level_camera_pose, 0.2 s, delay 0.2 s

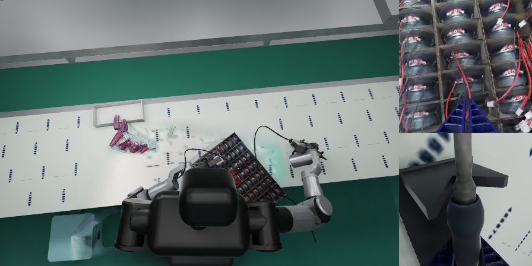R 651 1295 298, 47 81 36, 47 -57 67, 25. L 98 1267 201, 54 79 30, 50 -2 -86, 6. Camera 1337, 0 96 30, 100 0 0
R663824325547581536547443567025 L525817300554579530550498414006

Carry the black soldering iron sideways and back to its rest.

R663825325547581536547443567000 L525817300554579530550498414000
